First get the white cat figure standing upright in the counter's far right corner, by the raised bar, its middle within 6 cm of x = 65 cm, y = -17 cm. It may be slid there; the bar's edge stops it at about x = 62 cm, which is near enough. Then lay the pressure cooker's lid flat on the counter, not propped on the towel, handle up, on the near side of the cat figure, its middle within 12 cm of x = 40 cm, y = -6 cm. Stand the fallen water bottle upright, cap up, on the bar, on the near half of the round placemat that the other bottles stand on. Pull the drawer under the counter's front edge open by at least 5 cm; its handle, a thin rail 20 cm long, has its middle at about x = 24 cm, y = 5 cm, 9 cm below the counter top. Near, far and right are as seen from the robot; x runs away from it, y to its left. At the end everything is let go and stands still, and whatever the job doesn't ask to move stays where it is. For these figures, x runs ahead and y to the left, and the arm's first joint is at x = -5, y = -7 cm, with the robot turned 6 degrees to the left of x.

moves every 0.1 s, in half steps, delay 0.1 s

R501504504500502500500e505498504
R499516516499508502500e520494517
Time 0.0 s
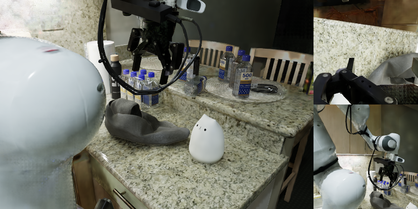C524 R494546388480598502424483563089e449440290

R498536537496518505500e542490537
R497562560496528507500e566486566
R499590580491540508500e585486600
R501620591485550506500e591490638
R508644597480558502500e586500672
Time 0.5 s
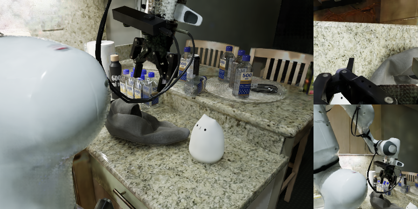C524 R493554394478598503433483573089e455439297

R517666596477566494500e570516700
R529682590474570483500e545534719
R543690580473570472500e515554726
R556684571479568461500e481572723
R577668568485564449500e443586711
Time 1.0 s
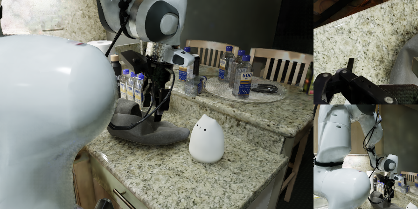C524 R495584406485599497466498594089e465442327

R594642567493558439500e410598694
R600610567501550435500e393604665
R597576568506540437500e388602634
R589544568512530445500e395594600
R574522563513522454500e411578572
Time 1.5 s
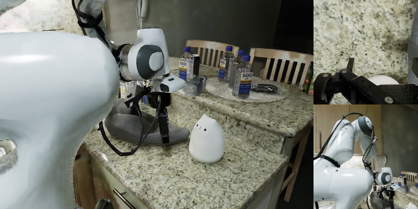C524 R508607415517598494499507600089e453456356

R555508550513514466500e434558548
R537500535509510480500e460536527
R522496522506506489500
R516494516504504495500
R511492512505504497500
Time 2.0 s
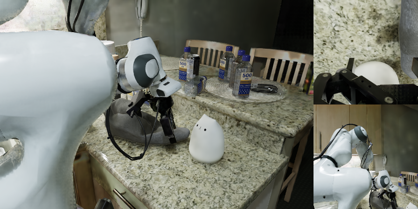C524 R516609421533594496506502600089e443465364

R508494509
R506494508
R502496507
R501498504
hold
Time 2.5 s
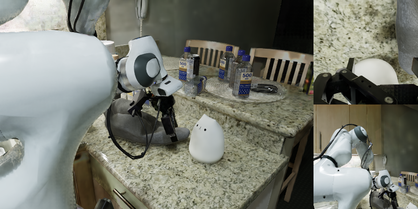C524 R517608422534594497507500600089e443465364

hold
hold
hold
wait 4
R515524492500496500481
R529548482500492500481
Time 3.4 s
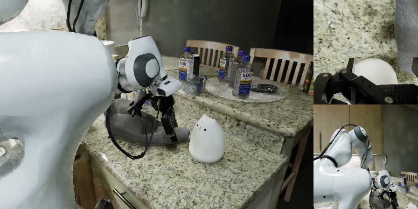C524 R517608422534594498507500600088e443466365

R548562476498490499472
R560566471497488501481
R571548477497490503490
R575530491499492504500
R581512504501494504500
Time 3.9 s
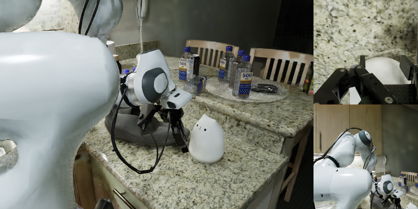C524 R527617418536593498504500600058e449471370

R587504510501494504500
R568504510501494504500
R573506508501494504500
R578508507501494504500
R561508506499494504500
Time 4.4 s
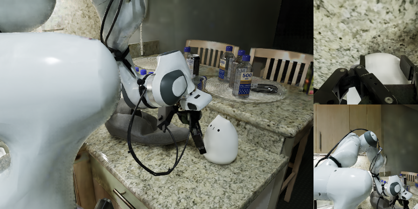C524 R541617417536593499504500600058e459473372

R574506506499494504500
R580506506499494504500
R565508507499494504500
R574508506496494505500
R581508504496494505500
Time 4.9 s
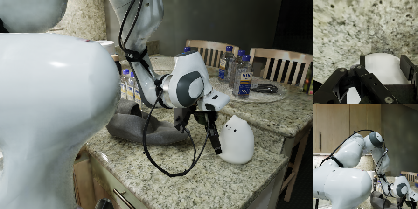C524 R554617417536593500505498600058e468475373

R564508504496492505500
R558506502496492505500
R550506502496494505500
R539506502496494507500
R534506505496494507500
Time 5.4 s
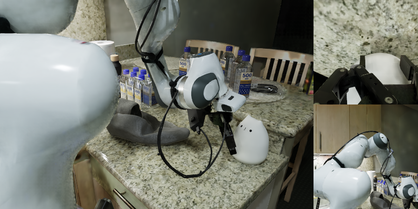C524 R566617417537593500505498600058e475478373

R526506504496494507500
R520506503496494507500
R501502503494494504500
R487496502494494504500
R468476502494494504500
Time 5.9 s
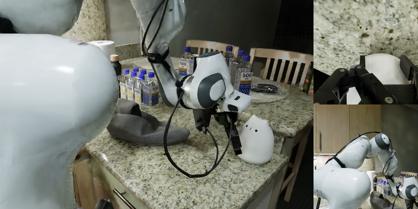C524 R569618418536593500505498600058e478478373

R453454501496494505500
R447416495496494505500
R443382487496498507500
R445358482495500509500
R447348476495500509500
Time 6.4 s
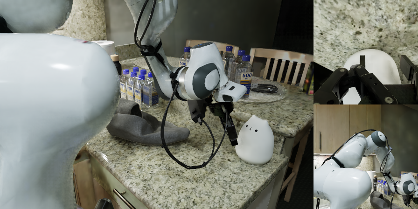C524 R566608421538592501502498600058e472474371

R452370473497500509500
R455396470497500509500
R462440468497500509500
R470470469495500509500
R478490472493500508500
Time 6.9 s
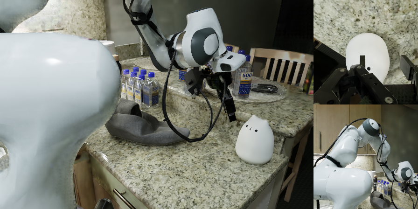C524 R561588421537593502502497600058e465461361

R483498475494500506500
R484496478494498504500
R485496480494498504500
R487494483
R491492491
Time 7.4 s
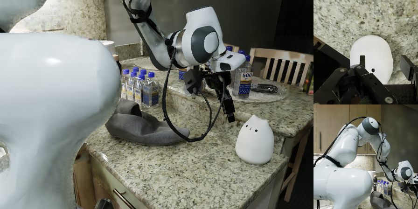C524 R560588419535593500502500600058e465459359

R493492496
R496496499
hold
hold
R504504501
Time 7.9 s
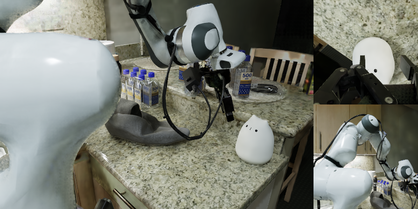C524 R558586418534594499502500600058e465457357

R504502501
R503502503
R503502503
R504502501
R504502501
R503502503
R503502503
R503502503
R504502501
R503502503
R503502503
R503500503
R503500505
R503498505
R503500503
hold
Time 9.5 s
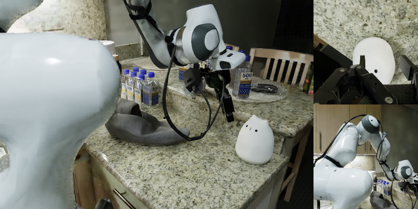C524 R558587418534594499501501600058e465458358

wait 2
R485496520502500501500e496500501
R436488572504496506500e481498500
R357474644506490513500e460498501
R255456712506482521500e437496498
R288462670503486518500e446496497
R217440680503482524500e434492489
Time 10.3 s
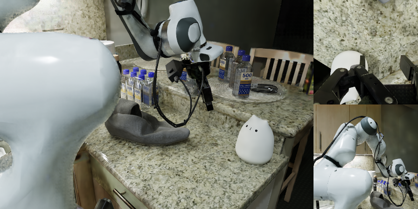C524 R539584439530595504495497600058e460458358

R307454605498490518500e460492487
R218428619498484525500e447488480
R294442575498490518500e466488482
R181412584496484524500e446488473
R263432548496488520500e461488477
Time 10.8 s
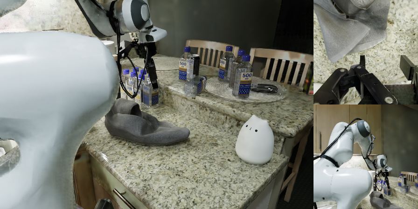C524 R493575465520598508485495599058e448458357

R168402535492482523500e445488469
R262426512492488518500e463490477
R186400486489482522500e451490469
R280426477491488516500e468492477
R224404450488484517500e459492470
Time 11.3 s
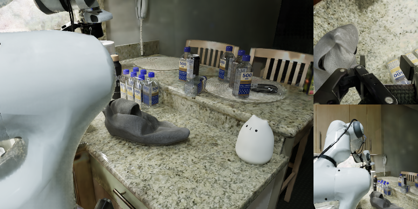C524 R439560472510599507474495596058e439457353

R309430453489490513500e474492477
R277414430487486515500e469492473
R286412416487486513500e470492471
R320422421487488513500e475494475
R383446440491492509500e485494480
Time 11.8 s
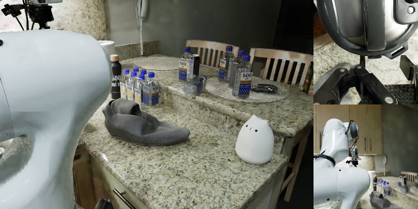C524 R396546463504600504465498594058e432456349

R449470464491496508500
R490488480492500506500
R503494486492502506500
R501496485492500506500
R497494484494500506500
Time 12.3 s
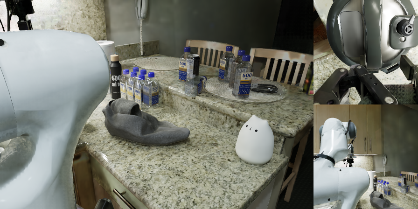C524 R386542459502600503463498593058e429456347

R494494487494500504500
R495494490
R498494493
R499496496
hold
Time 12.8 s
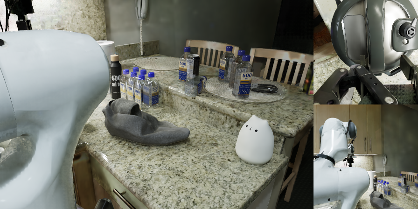C524 R386541457500600500464500593058e430456347

hold
hold
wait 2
R497520497500496500500
R493536496500494500500
R489554494500492500500
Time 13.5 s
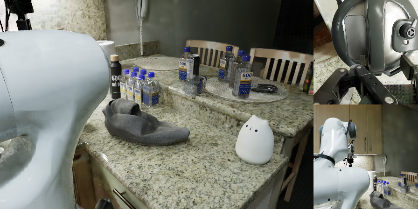C524 R386541457500600499462501593058e430456347

R488564498502492501500
R486568504504492501500
R487564508506492502500
R489554509506494502500
R492546510506496502500
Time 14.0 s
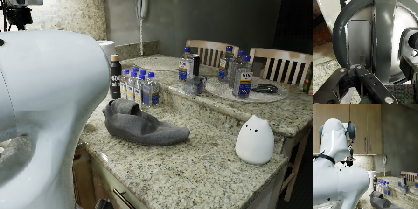C524 R384550454501600497458503591058e429457347

R494538511506498502500
R496534513
R497532514
R497532514
R497532514
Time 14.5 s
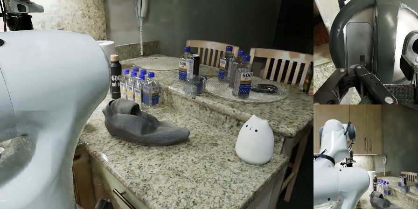C524 R383555454500600497456502590058e428457348

R496528513
R496524513506500500460
R496518513506500500460
R497514514506500502460
R497512514506500502460
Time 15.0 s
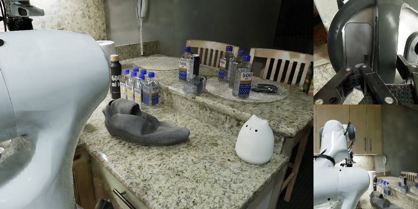C524 R383557454500600498456502590042e427458348

R499514508504500501463
R499514504503500499470
R499514504503500499470
R499514504503500499470
R499514504
R499514504
R499514504
R499514504
R499514504
R499514504
R499514504
R499514504
R499514504
R499514504
R499514504
R499514504
R499492504
R499468504
R499446504
R499422504
R511400497
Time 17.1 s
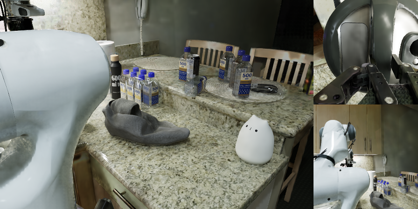C524 R383557455500600499456501590030e428458348

R524382491
R555392480
R582410470
R602432460
R587450461
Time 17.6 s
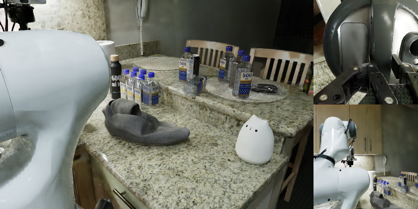C524 R388547454499600499457500590030e431454345

R586458457
R585460459
R592460457504498499490
R576458468506498500490
R580456468508498501490
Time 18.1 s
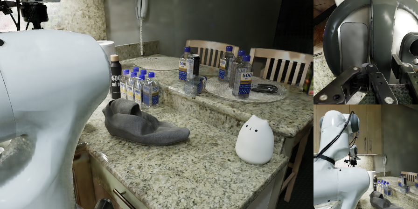C524 R402547447500600496457503590030e439448339

R583456466509498499490
R592458463509498499490
R575460470508498501490
R580460470508498501490
R582460468508498501490
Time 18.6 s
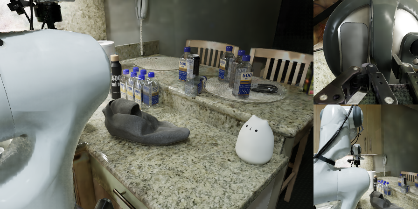C524 R416546441500600496457504590030e447444333

R591462467509498499490
R574462474508500501490
R576462473510500501490
R581464472510498501490
R592466470509498499490
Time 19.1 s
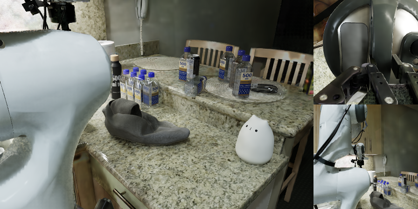C524 R429546435500600496457504590030e454441326

R575466477509498499490
R578466475508498501490
R580468476510498501490
R589470473510498501490
R574468480509498499490
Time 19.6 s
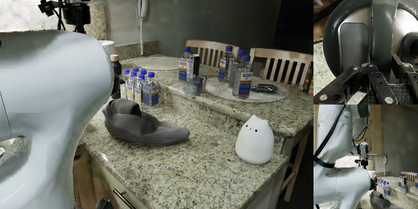C524 R442547429500600496457504590030e460440320

R577468477509500499490
R579470478509498499490
R589472475509498499490
R599476474510498501490
R604476471510500501490
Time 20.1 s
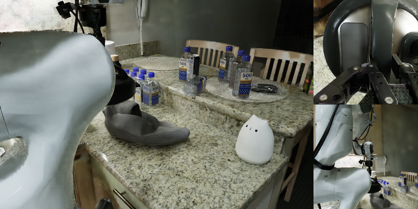C524 R456548423500600496457504590030e466439314

R602478471510500501490
R601478470509498499490
R600480472509498499490
R597480475509498499490
R599482476511498499490
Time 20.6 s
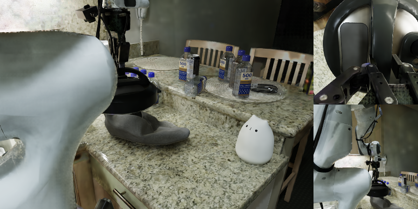C524 R473550416500600496457504590030e472439307

R601484476511498499490
R602484477509498499490
R603486475509500499490
R602486477509500499490
R602488479509498497490
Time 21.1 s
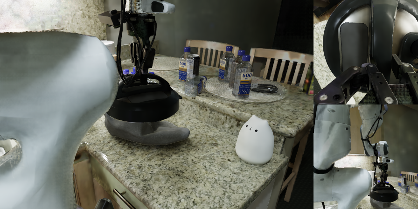C524 R490553409499600496457503590030e475440302

R602492479509498497490
R602498479508498496490
R600502478508498496490
R597512480508498496490
R596522483506500496490
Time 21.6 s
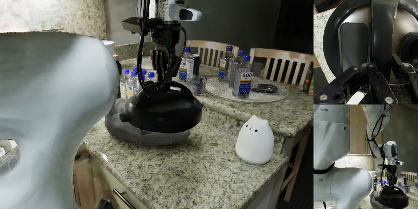C524 R506557403498600497457502590030e477441300

R595530485506500494490
R592542489504500493490
R587552491504498493490
R570544498502498494490
R559550505
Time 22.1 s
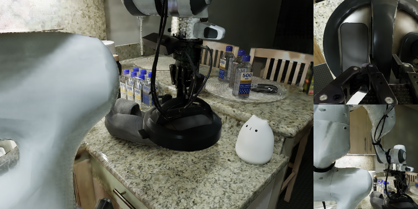C524 R519567397498600499457500590030e478441304

R551556511
R545544517504500495490
R545552517503500492490
R545560517503500492490
R540548518501500490490
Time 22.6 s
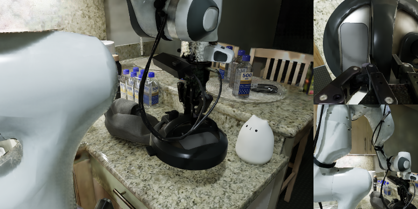C524 R523579395495600500457498590030e473441318

R543558516498498487490
R540566518498498487490
R535552522499498489490
R535544522499498491490
R536532525501498492490
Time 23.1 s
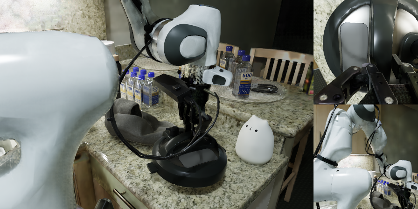C524 R524593393497600499457500591030e463446339

R535520533504498493490
R532512536506498496490
R530506535508498496490
R528502537508498496490
R523500527508498496490
